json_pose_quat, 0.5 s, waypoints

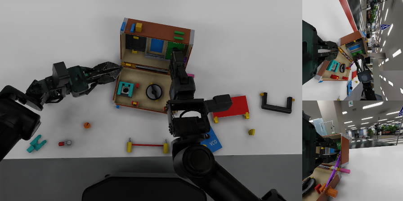R 585 -77 86, 92 13 -37, -38 7 -92, 16. L 544 93 36, 40 -86 -32, -91 -42 -1, 0. Camera 303 -1 843, 17 -1 -98, 2 -100 2
{"right": {"position": [0.585, -0.077, 0.086], "rotation": [0.444, -0.590, 0.581, -0.343], "gripper": 0.016}, "left": {"position": [0.544, 0.093, 0.036], "rotation": [0.310, 0.683, -0.439, 0.494], "gripper": 0.000}}

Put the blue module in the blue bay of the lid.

{"right": {"position": [0.586, -0.077, 0.082], "rotation": [0.444, -0.587, 0.579, -0.351], "gripper": 0.000}, "left": {"position": [0.539, 0.097, 0.025], "rotation": [0.307, 0.693, -0.439, 0.482]}}
